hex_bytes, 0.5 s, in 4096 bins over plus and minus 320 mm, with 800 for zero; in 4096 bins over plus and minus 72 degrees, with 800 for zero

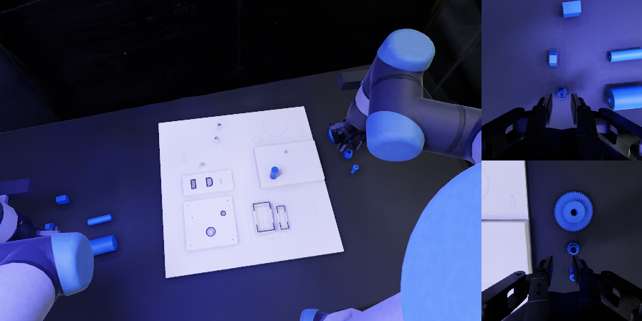R 255 671 378, -1 100 0, 99 1 14, 26. L -390 693 147, 0 100 0, 99 0 14, 25. Camera 748, 1 90 44, 100 -1 0

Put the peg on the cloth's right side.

7704CC7C280B803801A1F800800800800800800B58
